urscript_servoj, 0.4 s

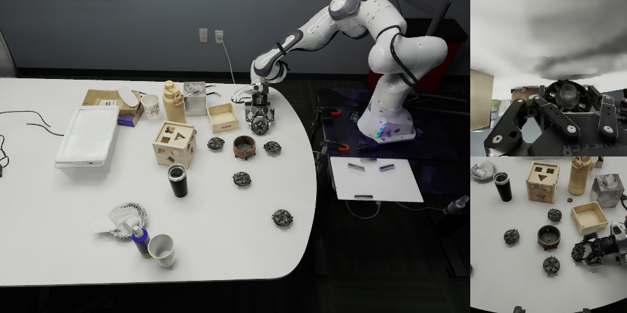R joints -77 83 43 -96 -13 121 -128, 462 -117 24, -3 84 -54, -100 -2 3, 70. Camera 533 977 1140, 3 -64 -77, -100 -4 0
servoj([-1.3508, 1.4430, 0.7540, -1.6684, -0.2270, 2.1100, -2.2355])
rq_move(51)

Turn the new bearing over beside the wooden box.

servoj([-1.3558, 1.4464, 0.7605, -1.6711, -0.2085, 2.1176, -2.2708])
rq_move(0)
